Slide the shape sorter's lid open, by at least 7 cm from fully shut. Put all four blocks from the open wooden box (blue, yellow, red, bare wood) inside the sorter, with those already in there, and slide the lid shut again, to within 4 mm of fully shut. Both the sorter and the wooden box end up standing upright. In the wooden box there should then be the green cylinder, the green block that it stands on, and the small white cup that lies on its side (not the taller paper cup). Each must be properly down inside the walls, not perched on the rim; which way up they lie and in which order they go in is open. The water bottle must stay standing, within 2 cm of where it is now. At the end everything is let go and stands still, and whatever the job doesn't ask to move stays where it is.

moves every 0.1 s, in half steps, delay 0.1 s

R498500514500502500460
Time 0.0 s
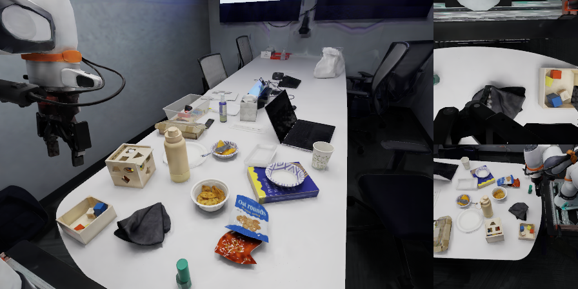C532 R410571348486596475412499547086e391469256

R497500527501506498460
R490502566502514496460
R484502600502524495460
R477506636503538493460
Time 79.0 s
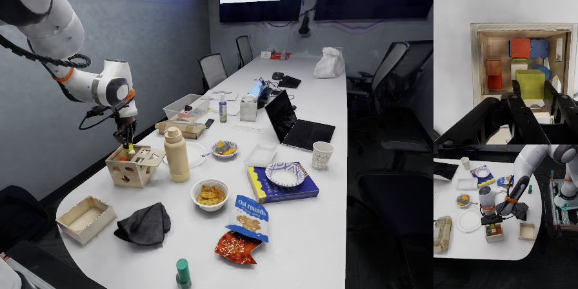C532 R402616443484599504523499597029e413485343

R502500496
hold
hold
hold
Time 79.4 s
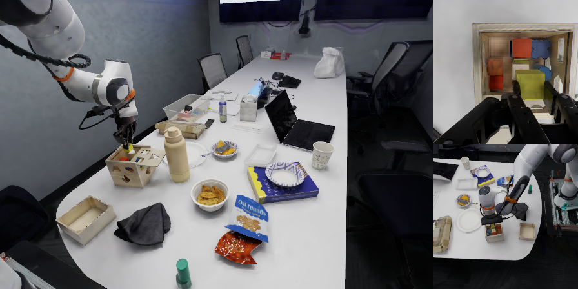C532 R402616442484599504522500598029e413485343

hold
hold
R501514503
R502528505
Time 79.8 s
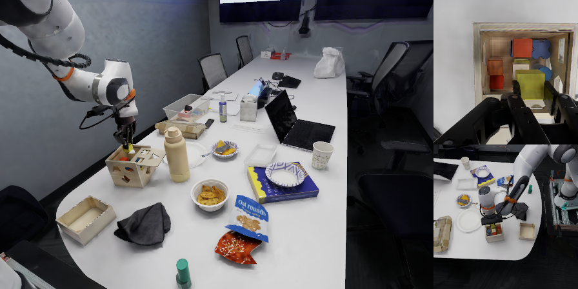C532 R402617442484599503521501598029e413486344

R501550507
R500562509
R500564511
R501550513
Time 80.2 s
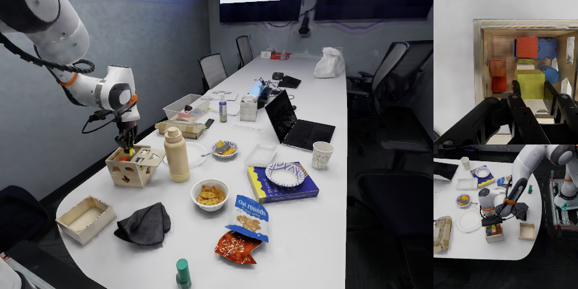C532 R402625441483599501521503598029e413489346

R501540513507500499490
R501532513507500499490
R501528512507500499490
R501524512505502498490
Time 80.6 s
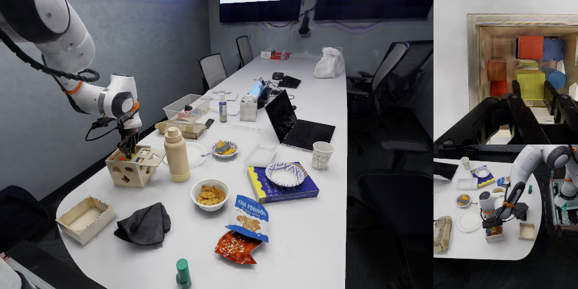C532 R402630441483599501521503598029e414492349

R501522512505502498490
R501516512507502499490
R500516511507502499490
R500518509507502499490
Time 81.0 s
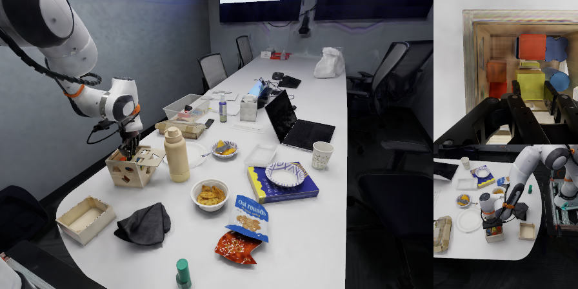C532 R402633441483599501521503598029e414493350

R500518509507500499490
R500512509507500499490
R500508509
R500504509
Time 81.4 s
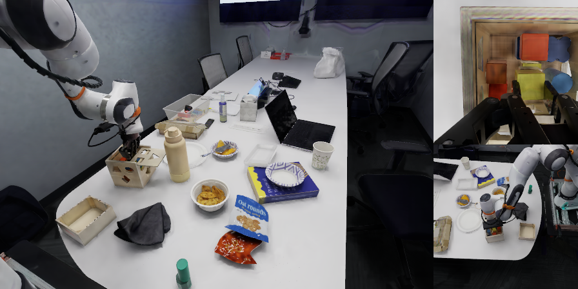C532 R402634441483599501521503598029e414494351

R500502509
R500500509
R500500509
R499502506
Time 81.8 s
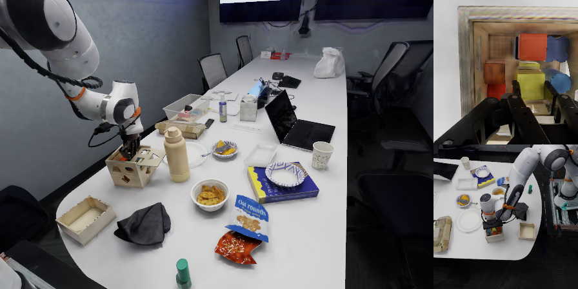C532 R402634442483599503521501598029e414494351

hold
hold
R498500495
R498498495
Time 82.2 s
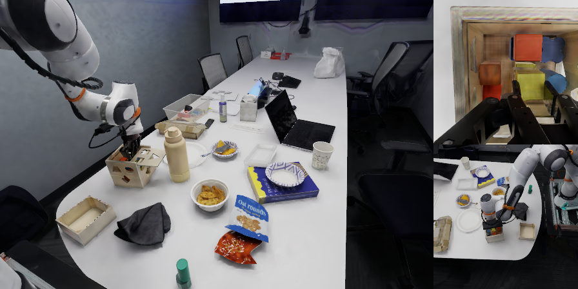C532 R402635443483599504521500598029e414495351

R500498496
R499496497
R501496498
R501496498
R501496498
R501496498498500499514
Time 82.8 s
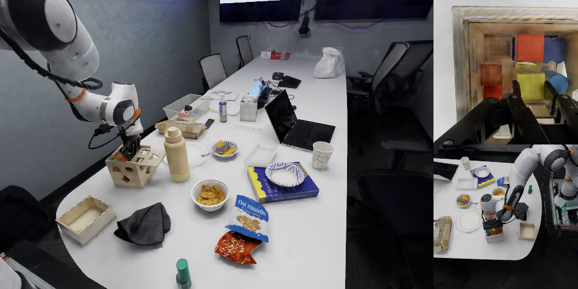C532 R402635443484599504521500598029e414495351

R501496498498500499507
R501496498498500499507
R501496498
R501496498
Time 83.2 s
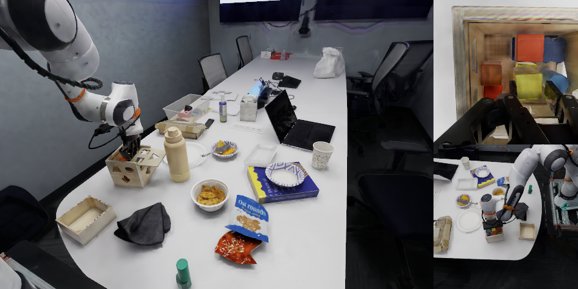C532 R402635443484599504521500598036e414495351

R499496497
R500498496
R500500496
R502500496
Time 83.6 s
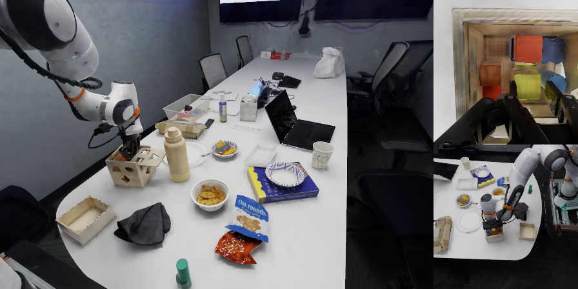C532 R402635443484599504521500598036e414494351

R502500496
R501486498
R500474500
R500442500
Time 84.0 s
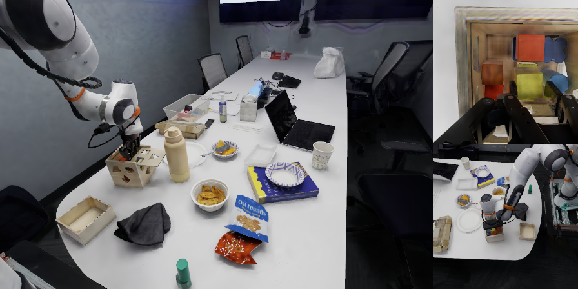C532 R402633442484599503520500598036e413492350

R500418500
R509408491499502497464
R515408481499504493464
R532432462497504488467
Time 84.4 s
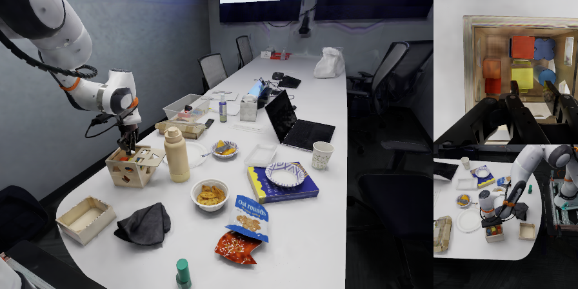C532 R403621443485599503520500598023e412488346

R547456449497502483477
R557490440496502479486
R561516437495500476500
R549542449496500479500
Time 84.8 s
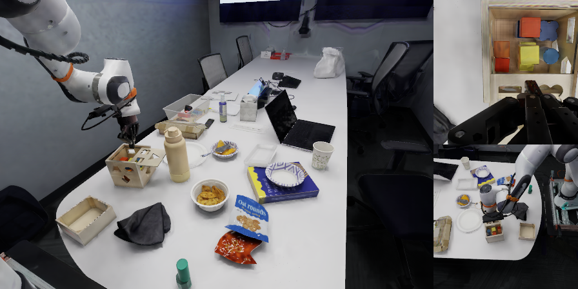C532 R411616435492600500521501598000e411482340

R534558467499500482500
R518556488503500488500
R509552504506500492500
R505540513507500494500
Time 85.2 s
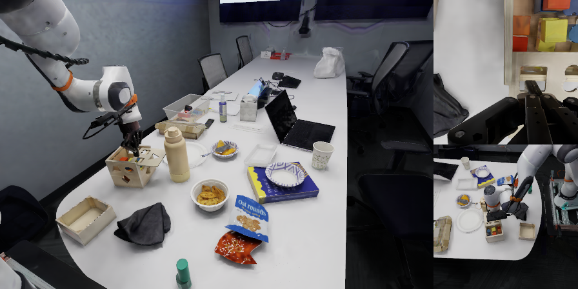C532 R414623429498600497522503598000e410482340

R505528518507500494500
R504520519506498496500
R503516519506498496500
R503516519506498496500
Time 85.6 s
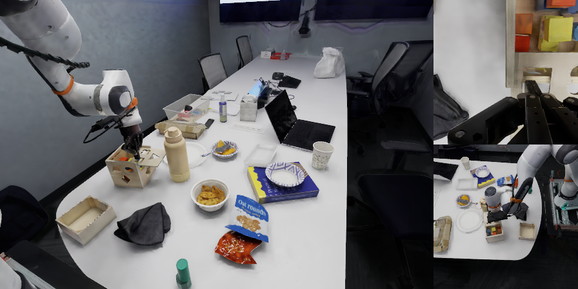C532 R415624429499600498522502598000e410483341

R503516519506498496500
R502516516
R500514511
R499508508
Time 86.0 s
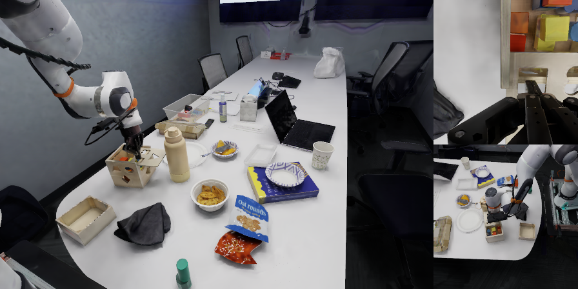C532 R415626430500600500521500598000e410484342

R499502506
R499498506
R498496504
hold
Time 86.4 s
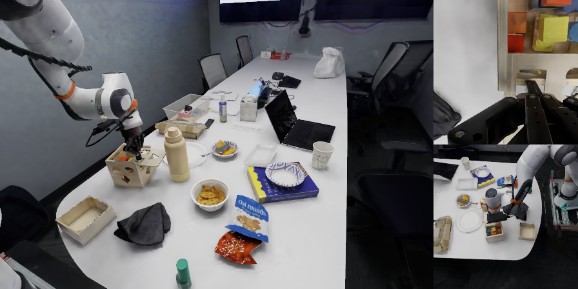C532 R415626431501600500521499598000e410484342

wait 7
R501502498
R499502497498502499500
R499506497
R498510499
R500512500
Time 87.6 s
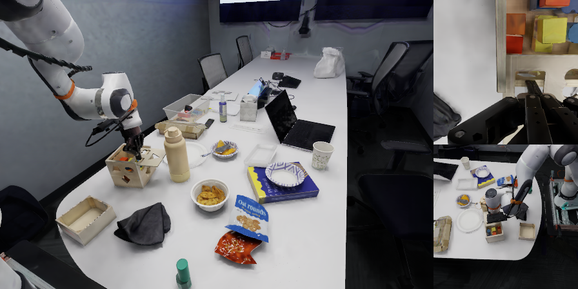C532 R415626431501600500522500598000e410484343

R499514502
R500510504
R500506504
R490502509
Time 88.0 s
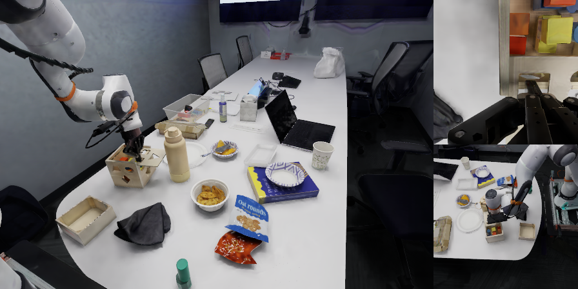C532 R415628430500600499522501598000e410485343

R477500512
R458500516
R444500519
R429502521
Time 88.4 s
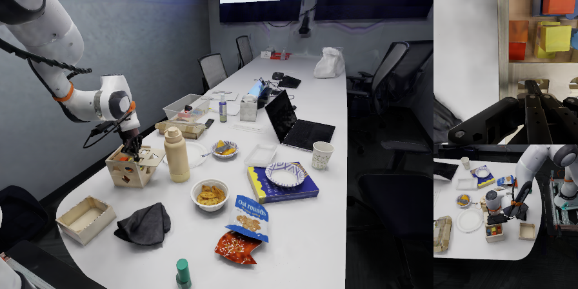C532 R411628432500600500522500597000e408485344

R425504521
R435504519
R444506517
R454506515
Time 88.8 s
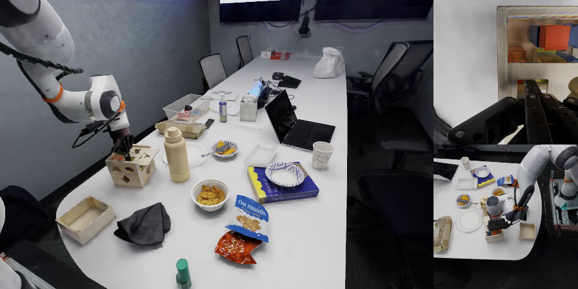C532 R400628434500600500522500598000e405486345

R461506513
R466504511
R469502510
R473502507
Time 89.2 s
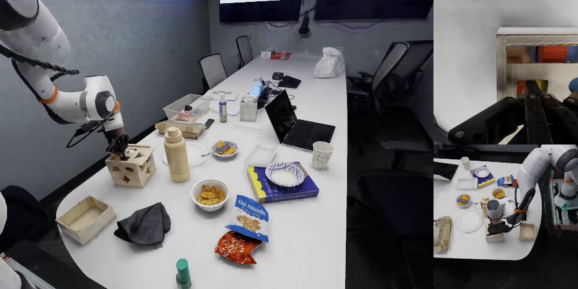C532 R396629435500600500522500598000e403487346

R474502508
R477502507
R480502506
R480500506
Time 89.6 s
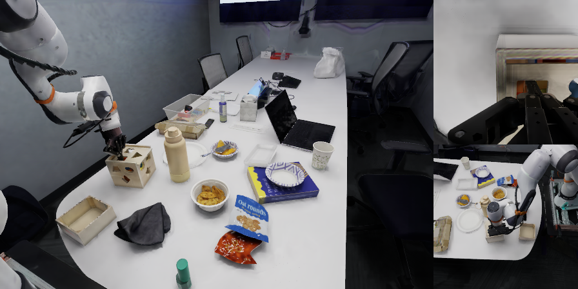C532 R393629436501600500522500597000e402488346

R484500506
R487500505
R489500504
R492500503
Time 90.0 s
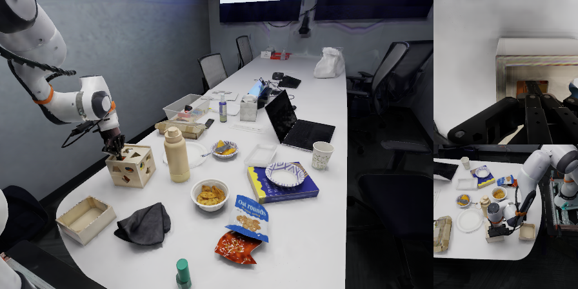C532 R392629436501600500522500597000e401488347

R492500503
R494500504
R497500503
hold
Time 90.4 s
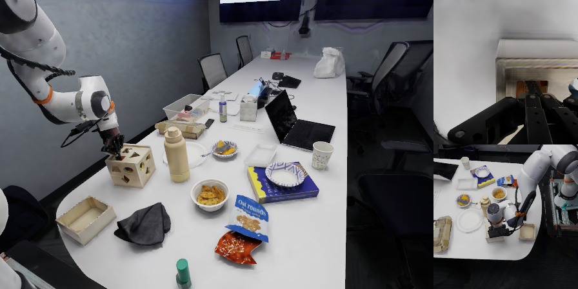C532 R391629436501600500522500598000e401488347

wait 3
R503486499
R503474499
R504450495
R506426492
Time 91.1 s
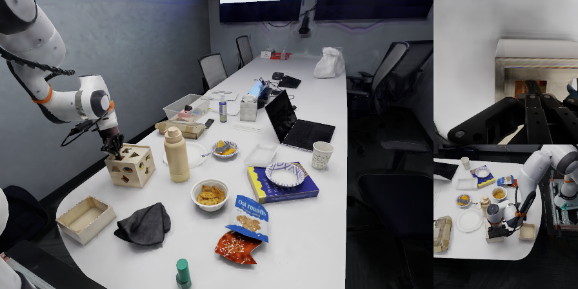C532 R391627437501600500522500598000e401487345

R522412466500496500500
R539406441499492502500
R564416400499484502540
R585426367499478502540
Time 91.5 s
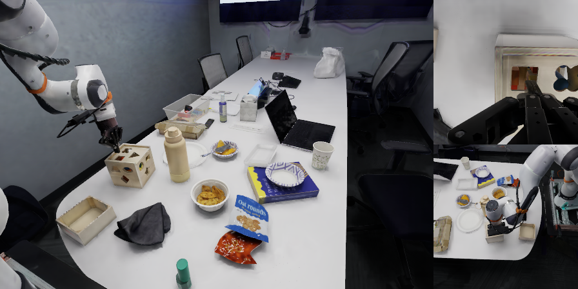C532 R394617435502600500520500598003e402482340

R599442342501472503540
R603454332501470503540
R600466330505466504537
R596474333506464505527
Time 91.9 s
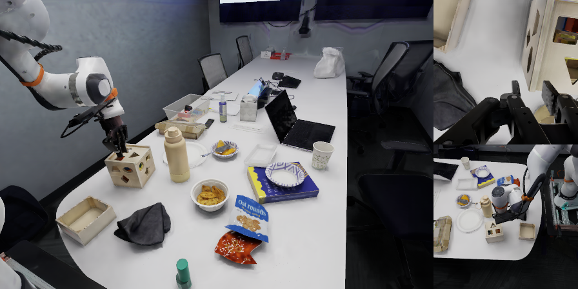C532 R411612413502600497506503600044e407472325

R593482336506462505518
R591486339508462506509
R588492342508460506500
R587496344509460504500
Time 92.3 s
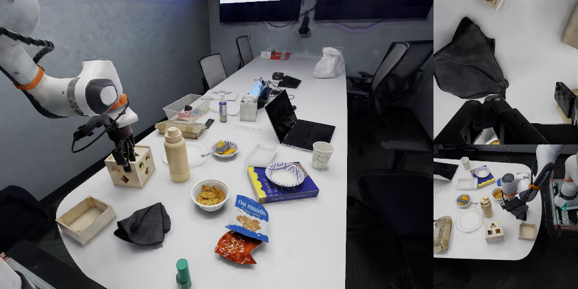C532 R424612393502600496490505599058e409466313

R585500348509460504500
R586502350511460505500
R587506353510458502500
R587508353510458502500
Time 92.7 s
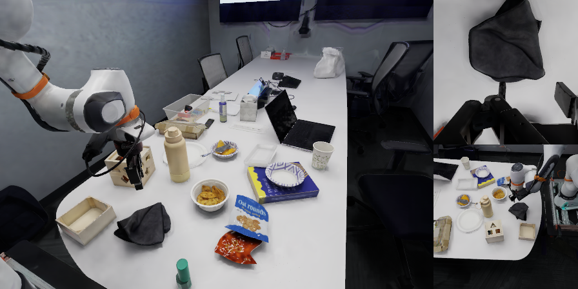C532 R440614370500600496470504595058e411463301

R587514355511460500500
R586516356511460500500
R587522359511462500500
R586526361510462498500
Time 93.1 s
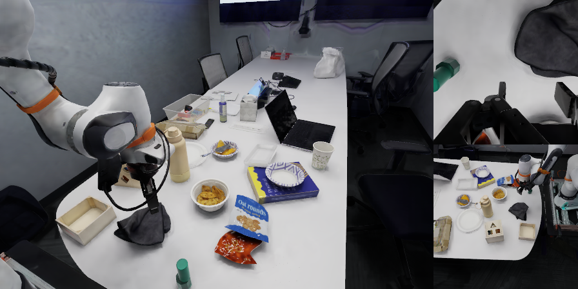C532 R455618348499600496454503589058e414463294

R584530366510466498500
R579536371510468498500
R568540390508474497500
R559542406506478496500
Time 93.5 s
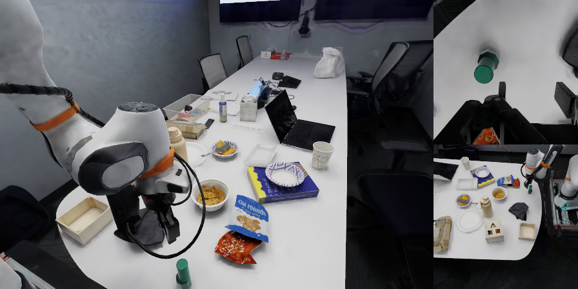C532 R467623330499600499443500582058e419463294

R543536434503484497500
R530528452503488497500
R520518474502490495500
R515508487502492495500
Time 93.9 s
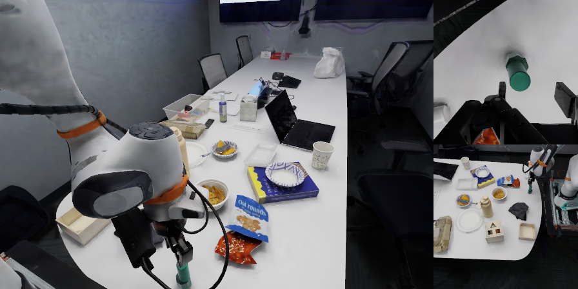C532 R471627323498600499439500579058e422465298

R510504491502494495500
R509500495504496495500
R509498495504496495500
R509498495504496495500
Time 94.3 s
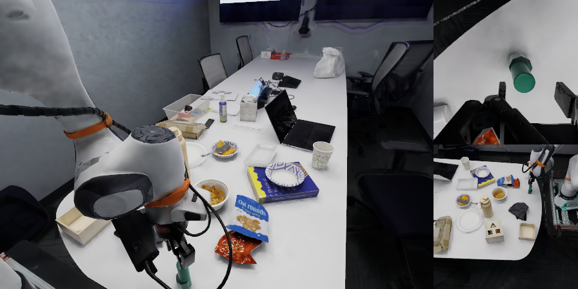C532 R472627323498600499438500579058e423465299

R505500494504498495500
R501500494
R496500494
R495500498
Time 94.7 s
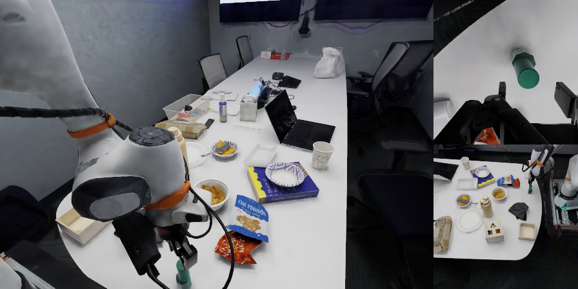C532 R473627322500600500438500578058e423465299

R496500500
hold
hold
hold
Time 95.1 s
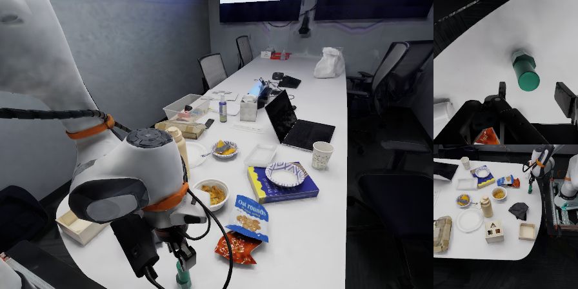C532 R472628322500600500438500578058e423465300

R498498504
R498498504
R498498504
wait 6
R500512504
R499528506
R502548505
R508568497494496499500
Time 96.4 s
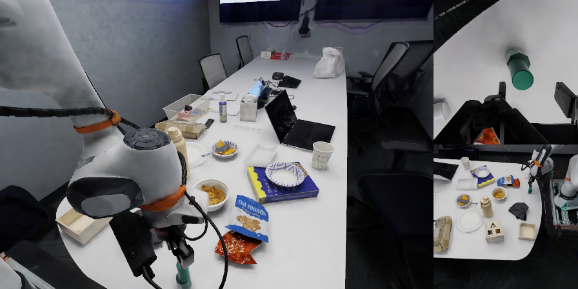C532 R471628324500600504439497579058e424466303

R513570490491494500500
R514568489490496502500
R514552493494496504500
R512536497
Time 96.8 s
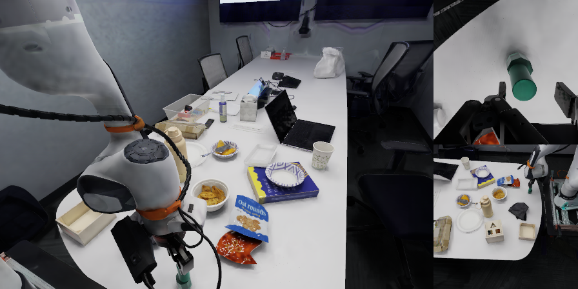C532 R471635323501600501438499579058e429470311

R513524499
R511516500
R508514501
R506514501
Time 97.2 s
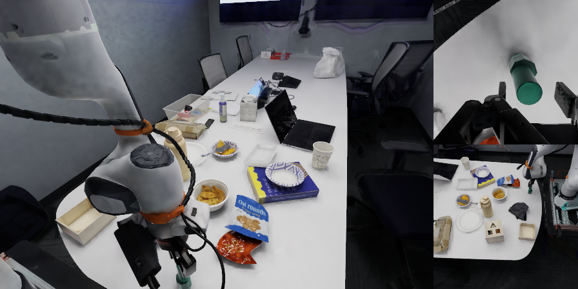C532 R472636323500600501438499578058e432471313

R504514500497500501460
R505512498497500501460
R503508499498500499460
R503502499498500499460
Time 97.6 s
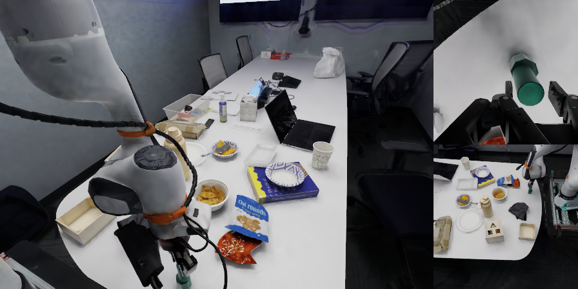C532 R472638323500600500438500578035e433472314

R500498500500500500465
R498498499500500500471
R498498499500500500471
R498498499500500500471
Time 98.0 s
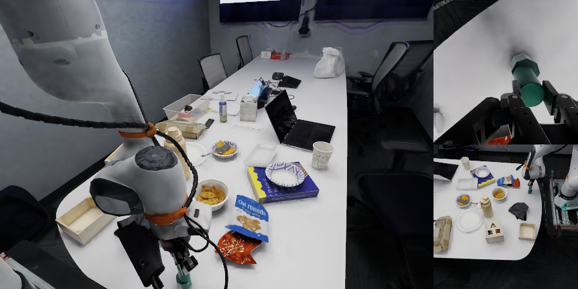C532 R472638323500600500438500578029e433473315

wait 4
R498484499
R498472499
R491444505500498500490
R477420512503496503490
R447404525506492505490e415434318
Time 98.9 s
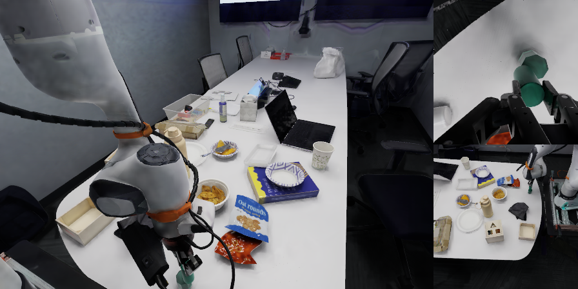C532 R477634322503600496435505576029e429470310

R418394536508488508490e408438273
R378392548509480509490e397448250
R349386560508472508490e415476189
R326390571507464503490e468528129
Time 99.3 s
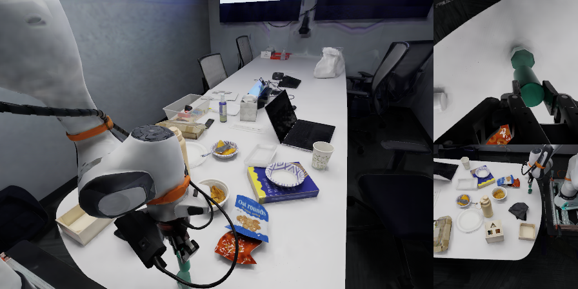C532 R470626326500600498430502571029e422465296

R352408557506470501490e484538173
R380430543507478499490e502548225
R410454530507488499490e514550287
R441470520508496501490e514542355
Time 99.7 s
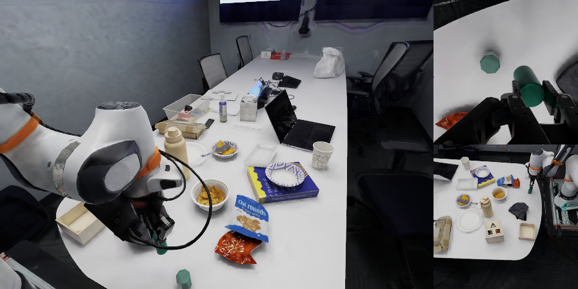C532 R454617333501600499420501561029e419466268

R471482511505502502490
R491488500
R501494494
R501496492
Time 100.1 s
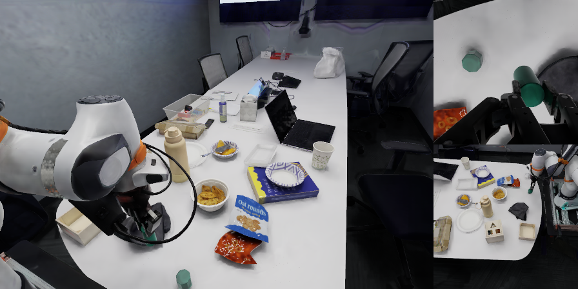C532 R451615334499600501420499560029e420469258

R502496495
R503496499
R503496499
hold
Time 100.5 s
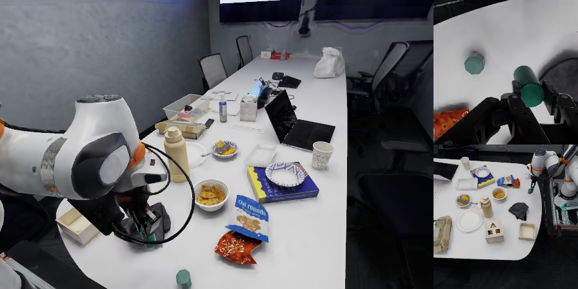C532 R451615333500600500421500562029e420469256

hold
hold
hold
hold
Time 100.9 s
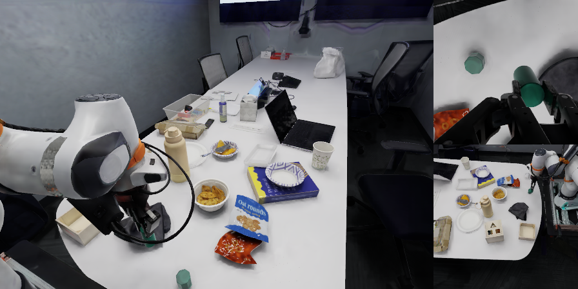C532 R451614334500600501421500561029e421470256

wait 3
R500502511500498500490
R496502524500496500490
R477500556500488500490
R463500584500482500490
R434500609499472502490
R416502620498464499490
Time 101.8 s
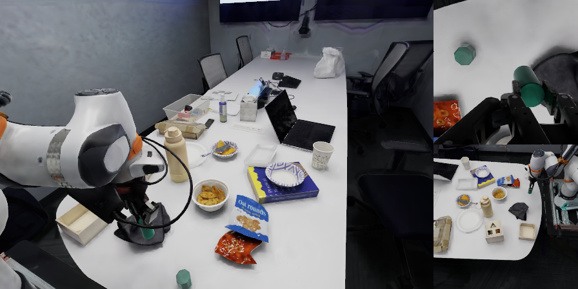C532 R447613343500600501416499554029e425469261

R398502617498458499490
R388504608497454497490
R379506595499450497490
R374508586499448497490
